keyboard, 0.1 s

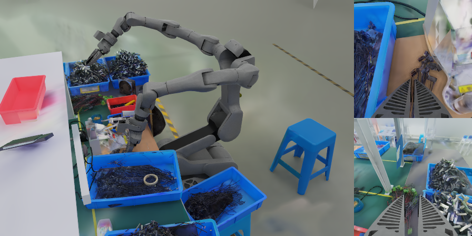R -573 850 1881, -67 64 -38, -50 0 87, 34. L -267 1096 1244, -34 93 -12, -19 6 98, 5. Camera 1111, 0 56 83, 100 0 0

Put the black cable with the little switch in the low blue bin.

R> x1 L> w1 x5
